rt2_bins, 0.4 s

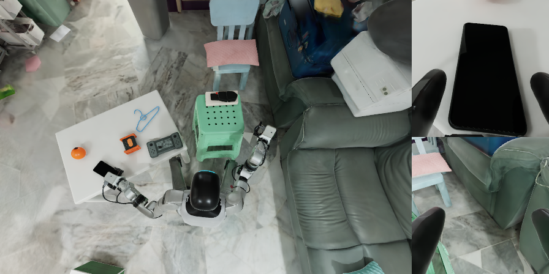R 411 -301 659, 89 -36 -28, -37 -93 1, 78. L 89 552 474, 35 83 -43, 93 -38 2, 78. Camera 1 0 1549, 34 3 -94, 11 -99 1

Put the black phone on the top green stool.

0 128 128 128 128 128 128 0 128 128 115 128 127 128 0
